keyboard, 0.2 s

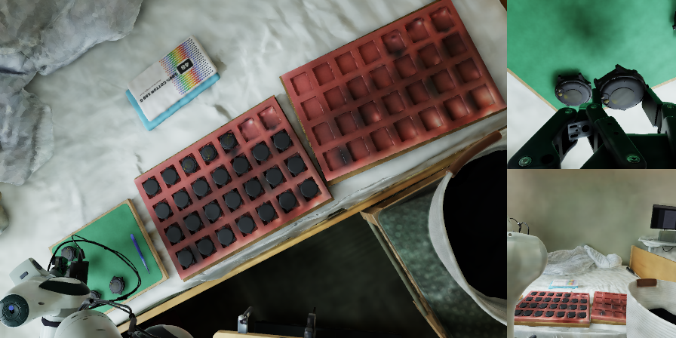R -791 1062 -210, -33 94 4, -8 1 -100, 45. Camera 1137, -20 98 9, 98 20 0

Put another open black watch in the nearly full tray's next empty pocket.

> d38 w31 e4 x41
